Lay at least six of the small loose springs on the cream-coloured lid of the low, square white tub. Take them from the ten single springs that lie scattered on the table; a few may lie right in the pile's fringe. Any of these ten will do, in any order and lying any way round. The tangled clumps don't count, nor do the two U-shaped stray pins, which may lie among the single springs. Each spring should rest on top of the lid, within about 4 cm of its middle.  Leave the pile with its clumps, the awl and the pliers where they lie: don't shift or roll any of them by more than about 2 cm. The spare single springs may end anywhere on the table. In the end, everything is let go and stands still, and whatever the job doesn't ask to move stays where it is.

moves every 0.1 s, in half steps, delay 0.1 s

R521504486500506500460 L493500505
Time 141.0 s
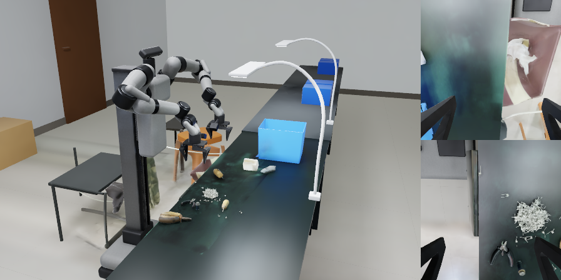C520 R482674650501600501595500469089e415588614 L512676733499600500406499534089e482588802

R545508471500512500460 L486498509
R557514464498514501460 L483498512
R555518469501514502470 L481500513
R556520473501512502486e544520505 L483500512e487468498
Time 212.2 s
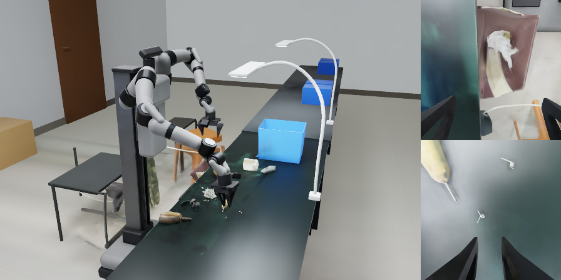C520 R517695582511599491585486449023e436607617 L500675743499600500406499534089e470571803

R495522498
R497516497
R497512497
R498512501
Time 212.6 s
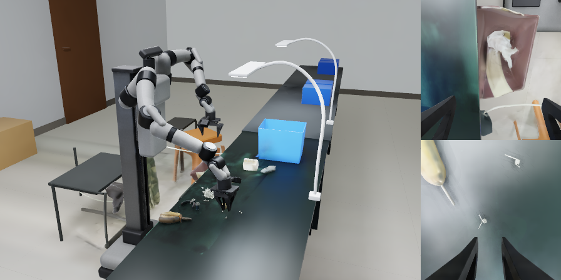C520 R517699582509599491585488448023e437609618 L500675743499600500406499534089e470571803

R498512501
R499512498
R499512498
R499508498
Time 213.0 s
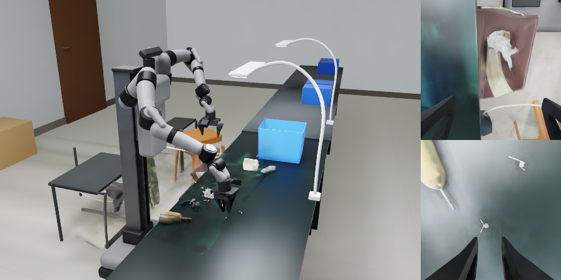C520 R516701582509599491585488448023e438610618 L500675743499600500406499534089e470571803

hold
hold
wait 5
R498506501
R496512499
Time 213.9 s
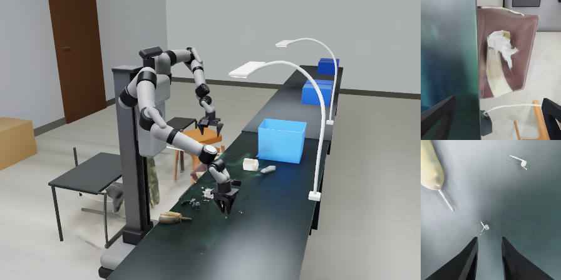C520 R516701581509599491584487448023e438611618 L500675743499600500406499534089e470571803

R496518499
R496520501
R499516503
R501514502
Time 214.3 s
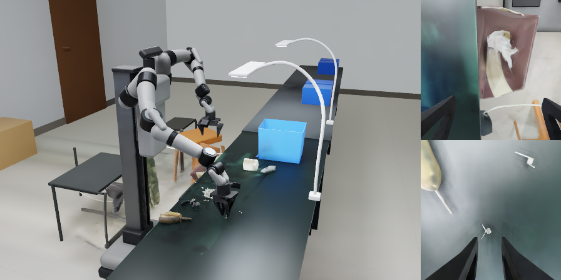C520 R516705581509599491585488448023e438613619 L500675743499600500406499534089e470571803

R500510500
R499510503
R501512502
R500512500
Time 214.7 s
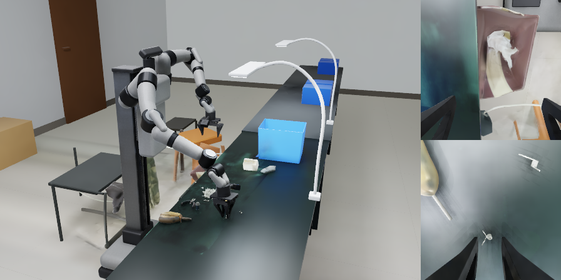C520 R516707581509599491584487448023e439614619 L500675743499600500406499534089e470571803

R499508503500502500477
R499502503500502500477
R499502503500500500491
R498500501500502500495
